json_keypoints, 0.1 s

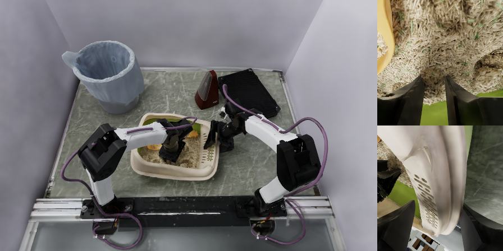R 229 -116 86, 4 53 -85, -9 -84 -53, 60. L 197 68 27, 11 -4 -99, -45 -90 -1, 30. Camera -177 8 946, 52 -3 -86, -1 -100 2
{"right": {"points": [224.7, -178.9, 188.2, 232.7, -81.7, 107.6, 225.9, -149.5, 65.1]}, "left": {"points": [184.3, 72.2, 146.6, 185.8, 45.2, 27.1, 208.0, 89.9, 27.7]}}

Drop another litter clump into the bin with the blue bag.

{"right": {"points": [224.5, -178.9, 188.1, 230.9, -98.4, 97.0, 227.4, -132.6, 75.6]}, "left": {"points": [185.6, 70.9, 201.8, 194.2, 57.7, 82.4, 203.2, 76.0, 82.7]}}
